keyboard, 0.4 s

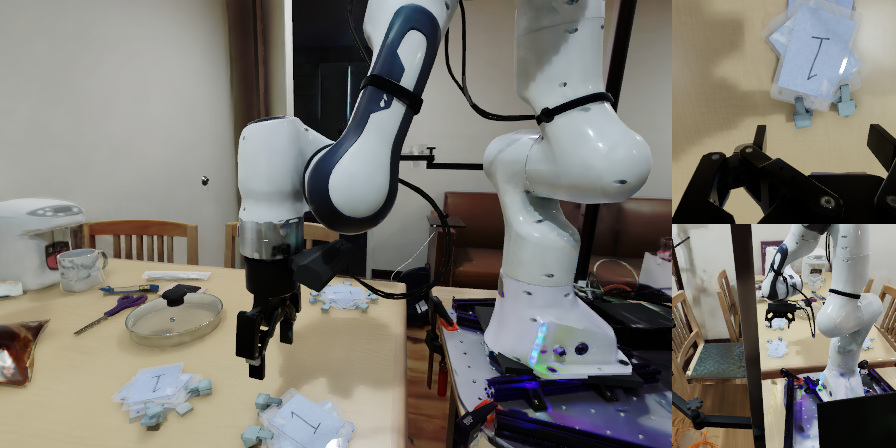R -91 315 450, -2 100 -2, -30 -3 -95, 88. Camera 417, 0 23 97, 100 -1 0

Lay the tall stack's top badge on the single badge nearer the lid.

> d1
